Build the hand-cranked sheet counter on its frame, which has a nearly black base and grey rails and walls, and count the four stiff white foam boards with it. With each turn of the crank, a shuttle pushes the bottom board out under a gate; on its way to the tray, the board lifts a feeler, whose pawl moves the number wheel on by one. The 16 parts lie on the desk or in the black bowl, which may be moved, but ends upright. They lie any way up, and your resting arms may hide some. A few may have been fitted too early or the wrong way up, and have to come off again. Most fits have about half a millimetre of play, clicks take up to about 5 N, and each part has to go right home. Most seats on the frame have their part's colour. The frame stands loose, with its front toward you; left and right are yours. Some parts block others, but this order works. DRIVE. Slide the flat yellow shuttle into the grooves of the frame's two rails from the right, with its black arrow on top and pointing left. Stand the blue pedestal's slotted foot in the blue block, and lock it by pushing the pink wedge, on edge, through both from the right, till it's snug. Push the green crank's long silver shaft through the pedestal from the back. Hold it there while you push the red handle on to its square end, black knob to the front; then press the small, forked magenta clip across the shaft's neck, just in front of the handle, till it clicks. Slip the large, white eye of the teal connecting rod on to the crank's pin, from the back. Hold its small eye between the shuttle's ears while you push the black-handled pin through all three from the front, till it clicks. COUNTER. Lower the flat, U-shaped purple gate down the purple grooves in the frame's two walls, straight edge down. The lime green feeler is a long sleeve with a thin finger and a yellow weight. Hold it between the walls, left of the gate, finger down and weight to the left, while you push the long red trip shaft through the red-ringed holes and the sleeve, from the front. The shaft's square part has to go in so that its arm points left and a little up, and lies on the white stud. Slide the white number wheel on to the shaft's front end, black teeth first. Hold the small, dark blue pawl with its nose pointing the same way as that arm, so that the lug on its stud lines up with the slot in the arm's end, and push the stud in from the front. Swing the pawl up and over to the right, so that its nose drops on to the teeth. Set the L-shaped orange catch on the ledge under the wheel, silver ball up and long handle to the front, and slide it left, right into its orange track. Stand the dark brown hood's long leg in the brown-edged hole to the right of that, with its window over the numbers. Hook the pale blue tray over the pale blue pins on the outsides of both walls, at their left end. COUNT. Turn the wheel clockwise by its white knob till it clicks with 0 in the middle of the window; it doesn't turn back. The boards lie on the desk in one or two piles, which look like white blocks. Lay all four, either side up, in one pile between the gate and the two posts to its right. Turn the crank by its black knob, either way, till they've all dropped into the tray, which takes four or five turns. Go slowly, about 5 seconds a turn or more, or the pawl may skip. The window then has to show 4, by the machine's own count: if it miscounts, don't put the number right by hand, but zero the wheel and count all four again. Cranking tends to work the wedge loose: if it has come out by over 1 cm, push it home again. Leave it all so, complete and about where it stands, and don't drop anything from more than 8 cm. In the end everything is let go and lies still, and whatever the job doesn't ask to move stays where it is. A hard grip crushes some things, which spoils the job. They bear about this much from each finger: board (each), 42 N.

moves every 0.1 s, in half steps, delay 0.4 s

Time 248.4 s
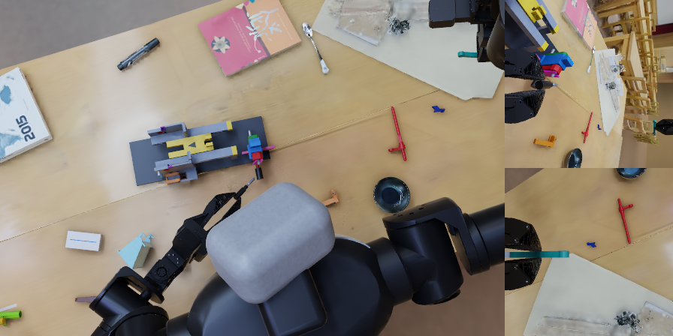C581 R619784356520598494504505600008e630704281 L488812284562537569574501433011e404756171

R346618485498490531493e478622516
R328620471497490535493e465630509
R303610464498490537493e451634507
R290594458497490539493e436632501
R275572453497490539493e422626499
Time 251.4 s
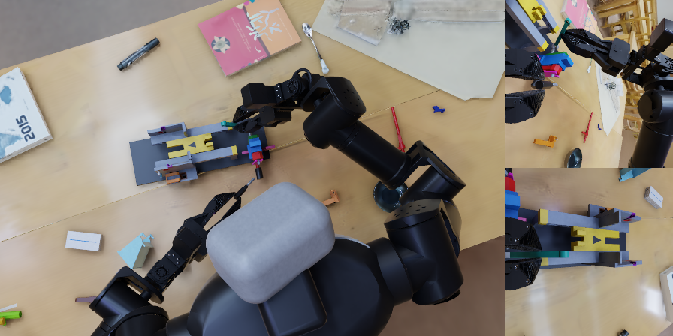C581 R485829329437577489482499598008e586781279 L488812284562537569574501433011e404756171

R504500495
R504502495
R506502496
R506502496
R506502496
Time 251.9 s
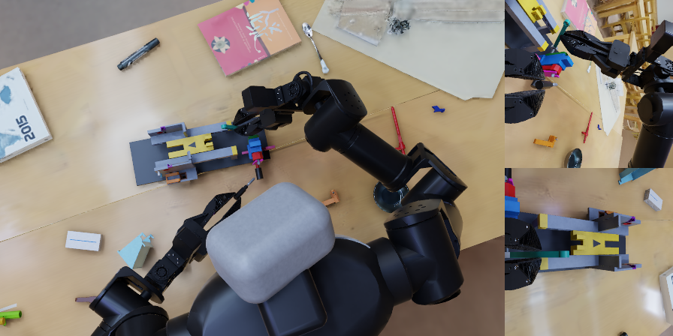C581 R486829328437577489482499598008e587781278 L488812284562537569574501433011e404756171

R506502496
R506502496
R506502496
R505502498
R504502499
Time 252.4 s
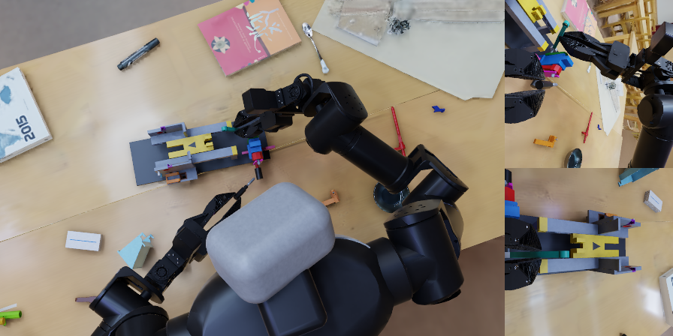C581 R486829326437577489482499598008e587782277 L488812284562537569574501433011e404756171

R504500501
R504502501
hold
R496502501502500494493
R489502501502500488493
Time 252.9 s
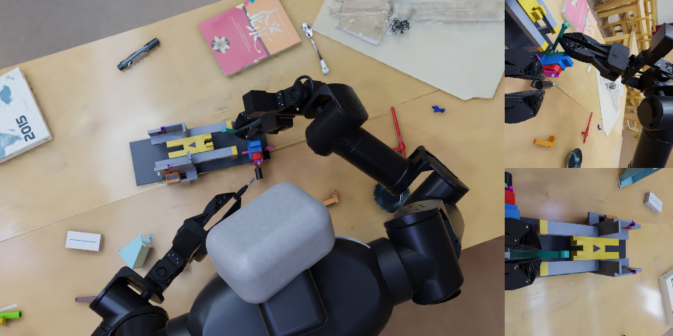C581 R486829325437577489482499598008e588782276 L488812284562537569574501433011e404756171

R486500497501498492493
R485498495503498492493
R488502498502500488493
R485500495501498490493
R487500494503498492493
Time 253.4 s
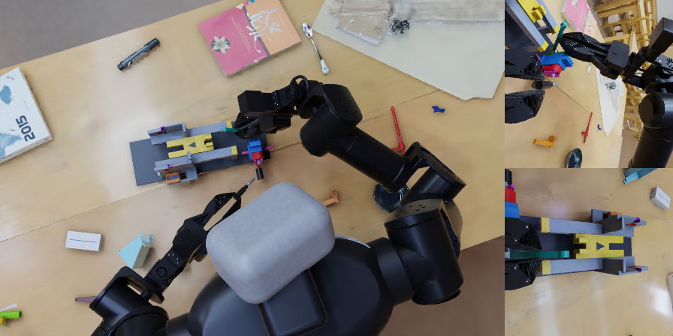C581 R486830326441580490482499598008e586781279 L488812284562537569574501433011e404756171

R490500492503498492493
R488500492501498492493
R489498494500498494493
R492500493502498494493
R494500492503500492493
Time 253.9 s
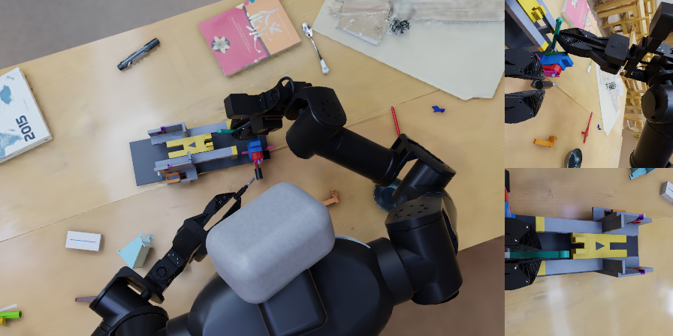C581 R484831325449586492482499598008e582780283 L488812284562537569574501433011e404756171

R491500489501498492493
R489498490500498494493
R490500492503500492493
R490500492503498492493
R491500490501498492493
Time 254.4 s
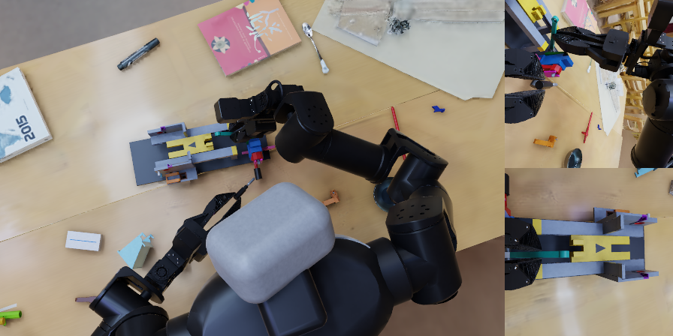C581 R483831324455589493482499598008e578779286 L488812284562537569574501433011e404756171

R494500494501500492493
R493498496
R494498498
hold
hold
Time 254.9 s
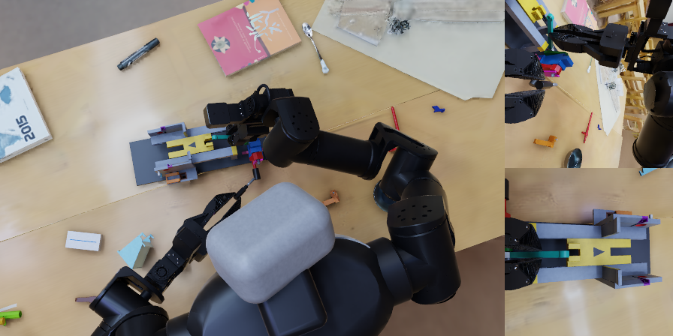C581 R481832322462592494482499598008e574778290 L488812284562537569574501433011e404756171

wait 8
R500502500499498497493
R500502500499498496493
R497502501502500494493
R498504499501500492493
R498504499501498492493
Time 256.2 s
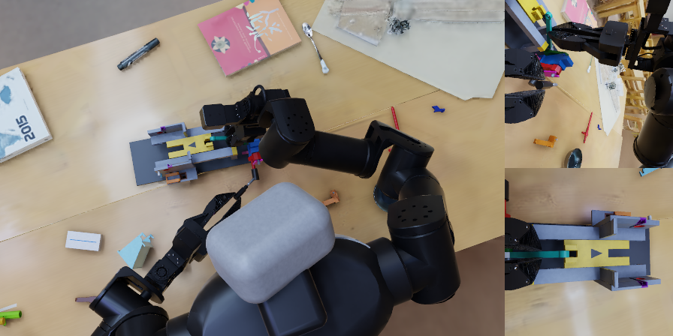C581 R481832322463593494481499598008e572777291 L488812284562537569574501433011e404756171

R497502501503498492493e482498504
R498504499501500492493e480500504
R498504499501500492493
R497504501503500492493
hold
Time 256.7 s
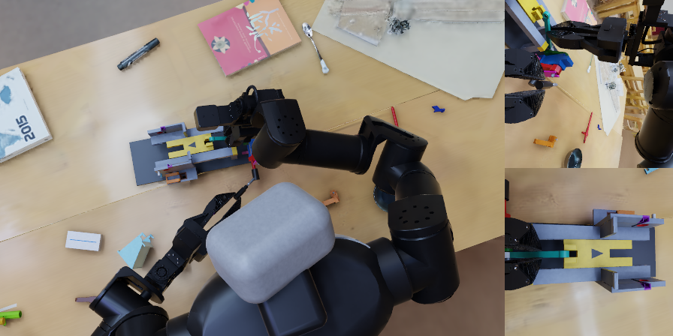C581 R480832322468595494481500598008e569776294 L488812284562537569574501433011e404756171

hold
hold
hold
hold
hold
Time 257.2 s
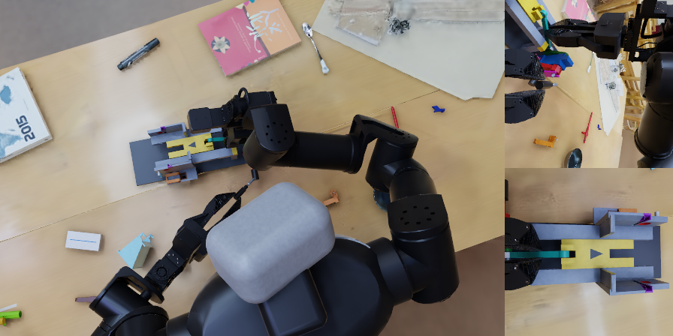C581 R480833321473596496481499598008e566775295 L488812284562537569574501433011e404756171

hold
R498502499500500494493
R496504499502500488493
R494504500505498487493
R496504501503498491493
R497502501502500494493
R499502502500500494493
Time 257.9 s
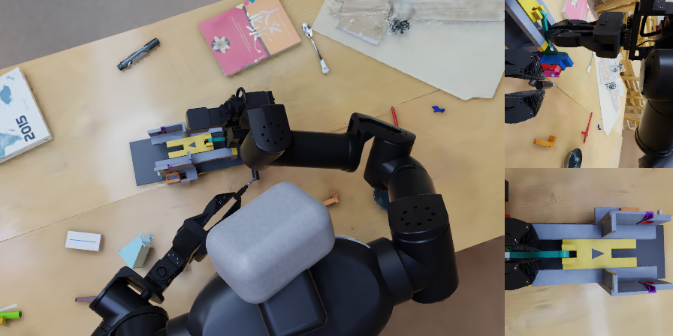C581 R480834321476597496482500598008e564774296 L488812284562537569574501433011e404756171

hold
hold
hold
hold
L489508513504490501490e510508497
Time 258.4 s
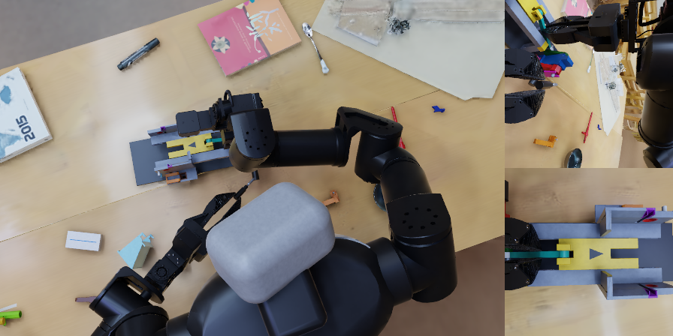C581 R479834321483599497481500598008e559772299 L488812284562537569574501433011e404756171

L465524541515472501490e531530490
L448542554522454499490e558550486
L449550544524448498490e572560489
L474542521521456494490e570554492
L494530504513472494490e549538498
L503514499505490498490e522516499
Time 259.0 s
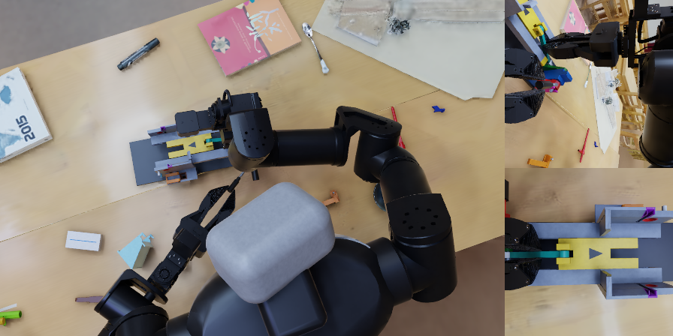C581 R479834321484599497481500598008e558771299 L485813288555533577580506441011e407758170

hold
hold
hold
hold
L494504504503496499490e506506502
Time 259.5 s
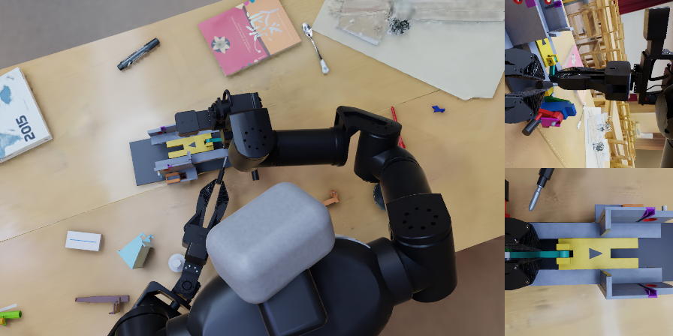C581 R479834321484599497481500598008e558771299 L477822294527519594595510470011e420769168

L482514515505484498490e523522508
L474528521510468497490e545538517
L478534520515460494490e562552530
L492538516514460490490e571556539
L507534511515462488490e575554547
L520524505515468488490e570546549
L527518503510478489490e555534542
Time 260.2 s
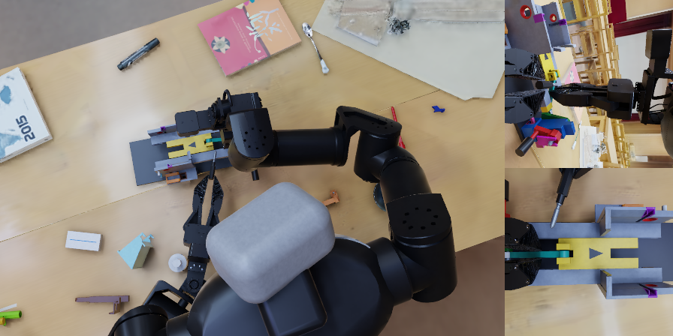C581 R479834321484599497481500598008e558771299 L472824297511512599599510488011e426774171

L521510501506488494490e535520529
L510504501e513508513
L504502499
L500500500
hold
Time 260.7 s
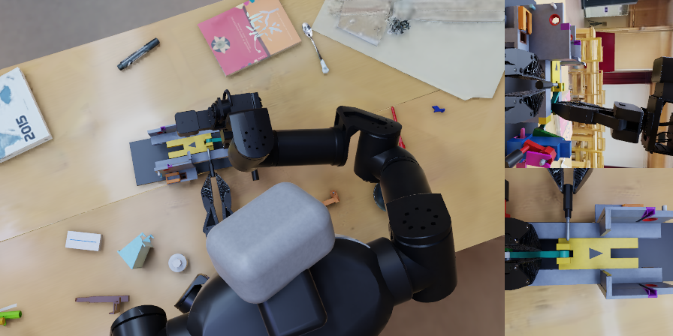C581 R479834321484599497481500598008e558771299 L473830299482500598598501518011e442785181

hold
L502502501
L503502503498500499490
L502500505
L500500506
L500502506
L500502506
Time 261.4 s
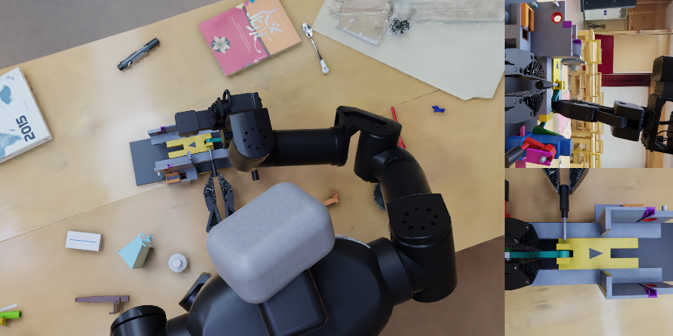C581 R479834321484599497481500598008e558771299 L474830299481500598598500519011e443786183

L498502506
L498502506
L497502508
L497502508
L497502508
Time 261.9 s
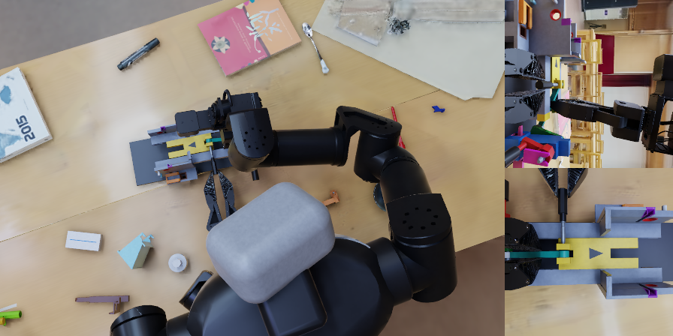C581 R479834321484599497481500598008e558771299 L474830301481500598598500519011e444786183

L497500508
L497500508
L497500508
L497500509
L497500508
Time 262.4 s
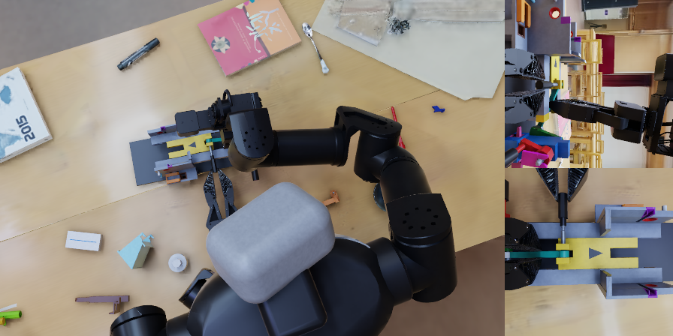C581 R479834321484599497481500598008e558771299 L474830302481500598598500519011e444786184

L497500508
L497500509
L497500509
L497500508
L498500506
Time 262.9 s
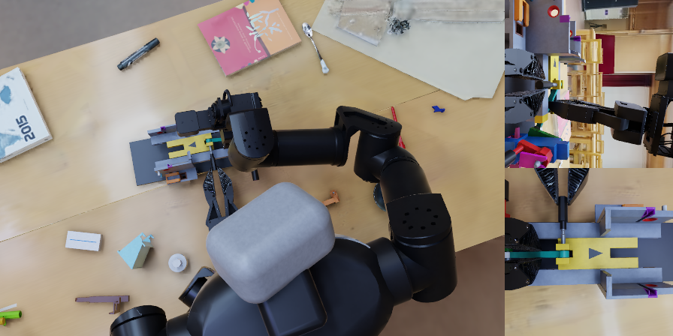C581 R479834321484599497481500598008e558771299 L474830303481500598598500519011e444787184

L498500506
L499500504
hold
hold
R499502496 L498498506
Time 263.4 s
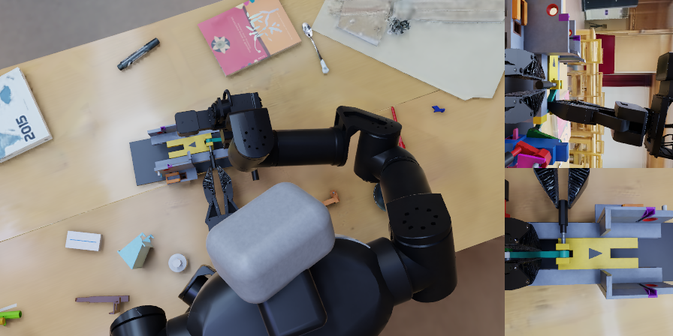C581 R479834321484599497481500598008e558771299 L473830304481500598598500519011e444787185

R500502494 L497498508
R498502493498498499493 L496496507
R500502494 L496496505
R499502491 L496494505
R498504487496498501493 L495494509504500501490
R499504485 L494492511
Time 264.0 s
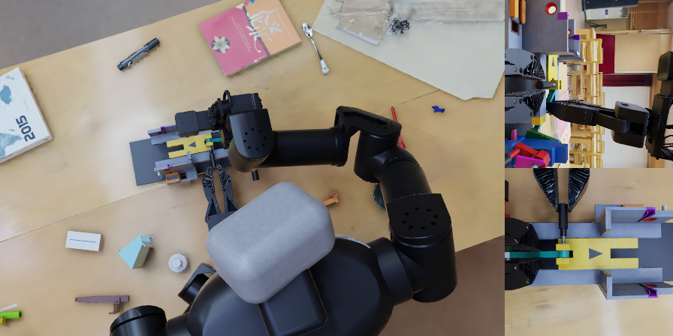C581 R479834321484599497481500598008e558771299 L473830305481500598598500519011e444787185

R500504483 L495492509
R500506481 L497492509
R501508479494498498493 L495490509
R500508475492496497493 L495490509
R500508475492496497493 L496490507
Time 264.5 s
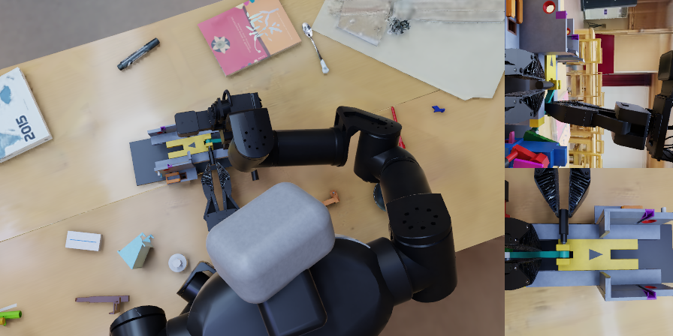C581 R479834321484599496480500598008e558771299 L472830307481500598598501519011e443787186

R501508477494496500493 L496490505
R501508477494498500493 L496490505
R501508477494498498493e501498503 L496490505
R501508477492498497493e499496504 L496490505
R502508475492496497493 L496490505
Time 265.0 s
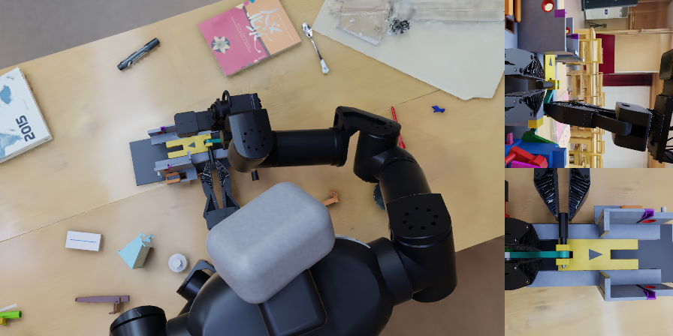C581 R479834321484599497480500598008e558771299 L472830308481500598598501519011e443787187

R502508475494496498493 L499490504
R502508475494496500493 L499490504
R502508475494498500493 L497490503
R502508475492498497493 L499490504
R502508475492498497493 L499490504
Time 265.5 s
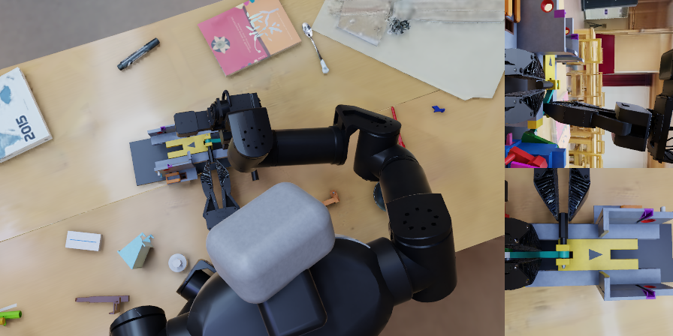C581 R478834321484599497481500598008e558771300 L472830308481500598598501519011e443787187

R502508475492496499493 L499490504
R502508475494496500493 L499490504
R502508475494498498493 L499490504
R502508475492498497493 L499492504
R502508475492498497493 L499490504
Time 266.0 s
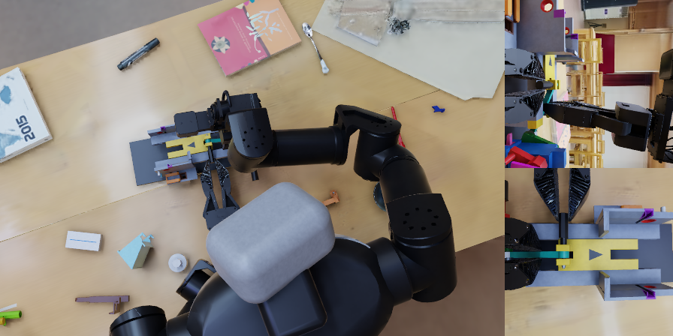C581 R478834321484599497480500598008e558771300 L472830308481500598598501519011e443787187

R502508475492498499493 L499490504
R502508475492496499493 L499492504
R500506481494498498514 L499494504503498499514
R501504485496498499507 L499496502503498499513
R501502492498498499500 L499498502500500500510
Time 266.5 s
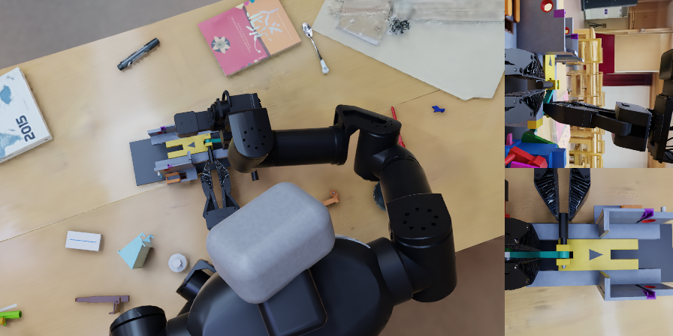C581 R478834321484599497481500598008e558771300 L472830308481500598598501519011e443787187

R500500500 L503516492
R499498502502500501500 L504516489
R501498504 L504518489
R501496503 L505516487
R502494501 L506516483
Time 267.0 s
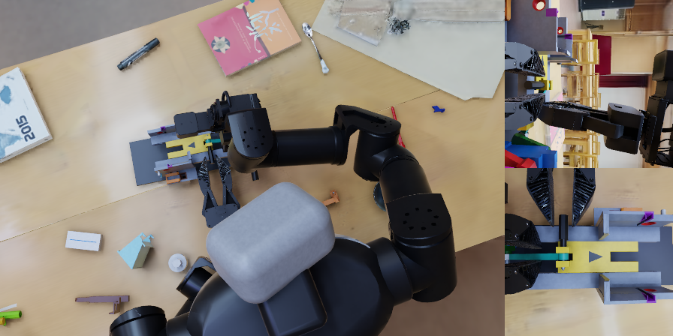C581 R478835320484599496480501598015e558771300 L472827310481498598598500519022e443788188

R502490501 L506514481
R502490501 L507516479
R502490501 L505514479
R503492499 L507514479
R504492501 L507514479
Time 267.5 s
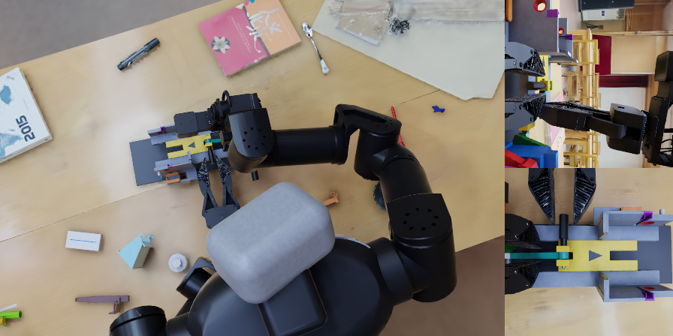C581 R478834320484599496480500598015e558771300 L471828309481498598598500519022e443788188

R504490501 L507514479
R502492501 L506516481
R500496500 L505514485
L505514487
L505514487
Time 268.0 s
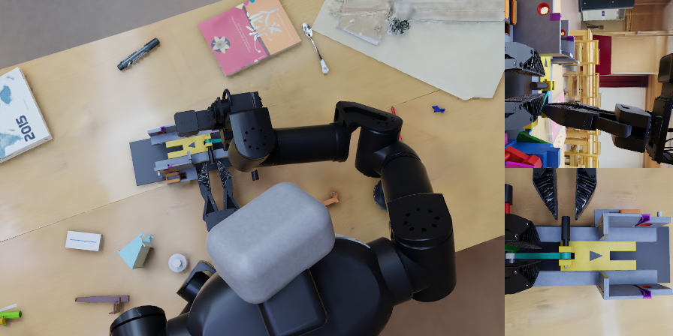C581 R479831321484599496480500598015e559769302 L472828307481498598598500519022e443787186

L506516489
L506516489
L503510492
L502506494
L501504496
hold
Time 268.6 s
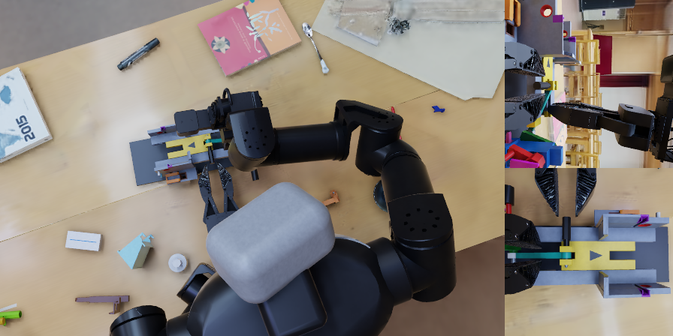C581 R479831321484599496480500598015e559769302 L472829305481499598598500519022e443787185

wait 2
L494486500504504506500e487496495
L479442495519516519500e455486489
L470390483535532533500e417470482
L478358461547548548500e386452480
L506352426552566558500e372432484
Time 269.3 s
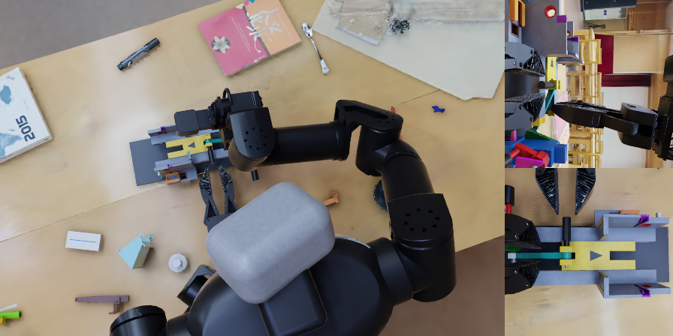C581 R479831321484599496480500598015e559769302 L473829304482499598598501518022e441786185

L535376392548576565500e370416489
L549416363541580567500e381406495
L549456352532578562500e399408504
L527488372521562550500e425422508
L511498419511538529500e456450506
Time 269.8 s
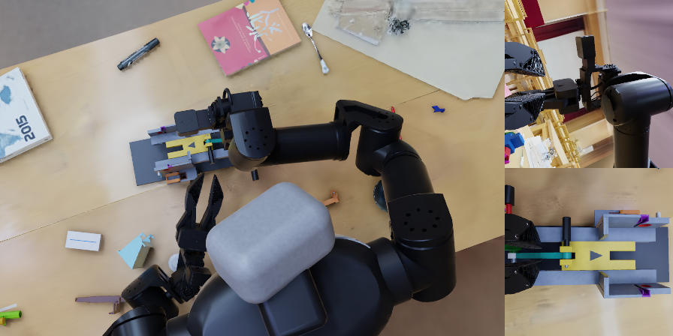C581 R479831321484599496480500598015e559769302 L473802295524467591594533487022e422777181

L502498469504514512500e484480503
L500496494
hold
hold
hold
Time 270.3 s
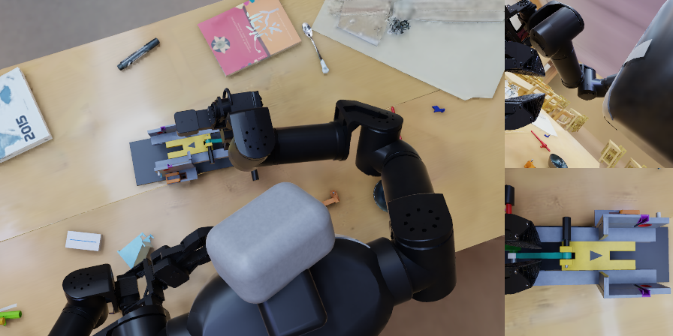C581 R479831321484599496480500598015e559769302 L483791262584476549548576456022e399757182

L479520512504504514500e492496512
L413570544513512553500e469476536
L311600594522512596500e446448560
L221578637526502617500e439424561
L311524594517496567500e464450536
L327488580513492553500e476456528
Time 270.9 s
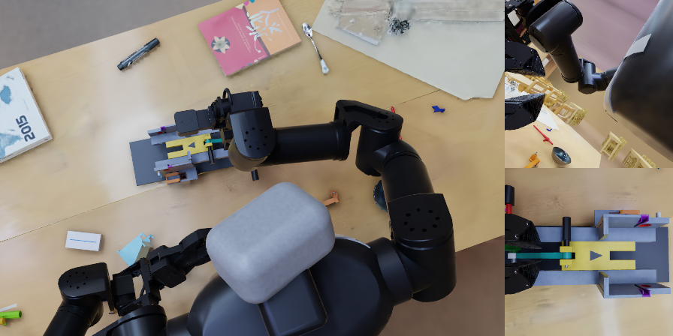C581 R479831321484599496480500598015e559769302 L480796262588484545537581455022e397755183

L346494553506494551500e480462521
L396474549507492528500e487472513
L480490510
hold
hold
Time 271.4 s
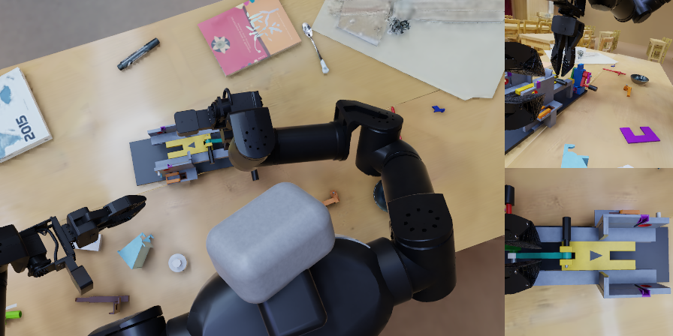C581 R479831321484599496480500598015e559769302 L430810284579542545471590466022e388744193

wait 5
R499500491497496501500e505504498
R500498470492484506500e521512488
R500494449485468512500e541522478
R507488437482462517500e555526470
R513482439483462518500e557524469
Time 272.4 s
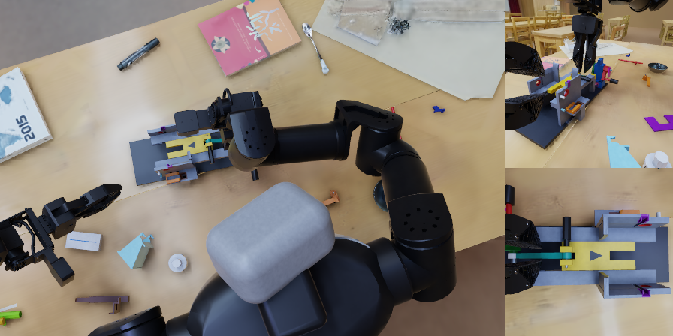C581 R479831321484599496480500598015e559769302 L422808287575547547466588467022e386740195

R518482449488466515500e550520471
R513488468494480511500e532512479
R506496487497494503500e514506490
R501498496
hold
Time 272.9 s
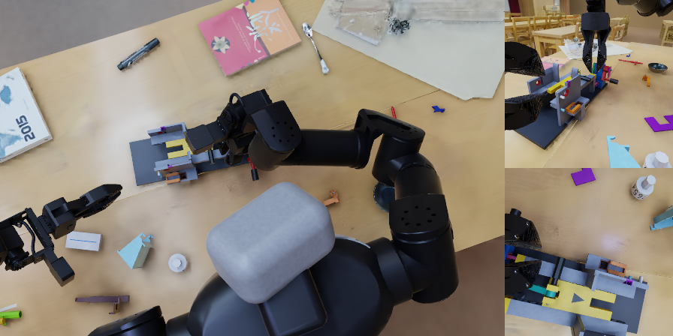C581 R480827307476595478450507586015e569773297 L422808287575547547466588467022e386740195

hold
hold
hold
hold
hold
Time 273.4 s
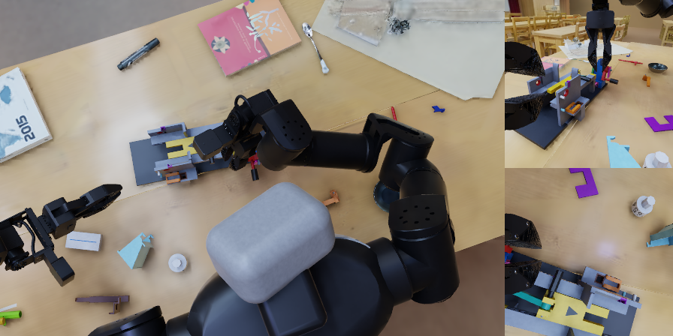C581 R482826305475594475445508583015e573775294 L422808287575547547466588467022e386740195

hold
R499506496499498502500e504504493
R504518482497494503500e510512482
R508534465494490506500e522520467
R514548448490486509500e531526452
R519554432485482512500e538530437
R521556420484482516500e542530428
R523554415483486518500e548524421
R525548407483486519500e549518419
R527538410485488520500e548512421
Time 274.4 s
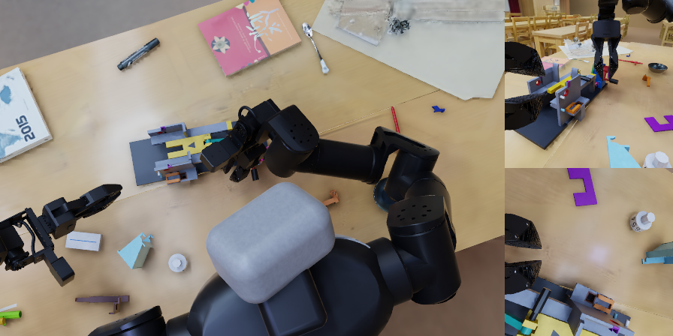C581 R482833296472590468436507576015e577779287 L422808287575547547466588467022e386740195

R527528416485492520500e544506428
R522518429488496517500e538500439
R518514447490498511500e528498455
R512506466493498508500e518498472
R508504490e508498488
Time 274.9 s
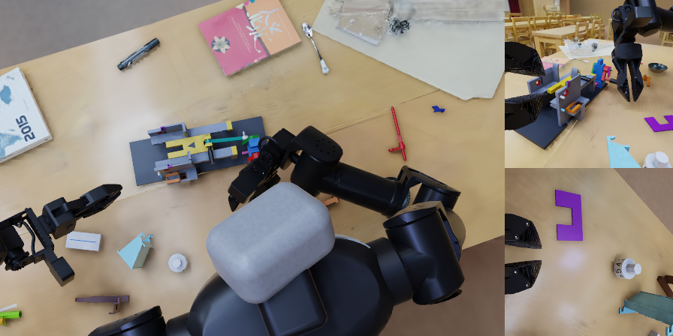C581 R487843274462579452424502565015e588784268 L422808287575547547466588467022e386740195

R504502499
hold
hold
hold
hold
